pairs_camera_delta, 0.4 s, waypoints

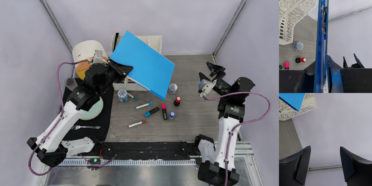R 306 -110 725, -62 -66 43, 25 -68 -68, 59. L -49 -116 700, 45 -66 60, 47 -39 -79, 7. Camera 963, -3 -50 -87

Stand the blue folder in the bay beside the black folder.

R: position x=+17 y=+30 z=+107 rotation rx=-24.3 ry=-4.4 rz=+27.7 grip=+13 | L: position x=-18 y=-12 z=-4 rotation rx=+16.3 ry=-31.9 rz=+4.3 grip=-7
